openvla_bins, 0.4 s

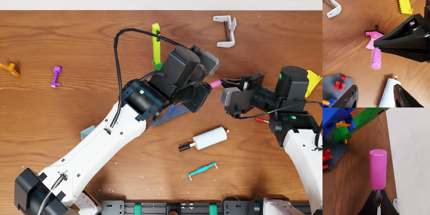R 181 -71 763, -69 -41 60, 7 -86 -51, 4. L 110 -53 698, 61 -14 78, 67 61 -42, 34. Camera 909, 0 -33 -94

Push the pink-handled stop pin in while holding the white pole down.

128 128 128 128 128 127 0 128 128 128 128 128 128 96
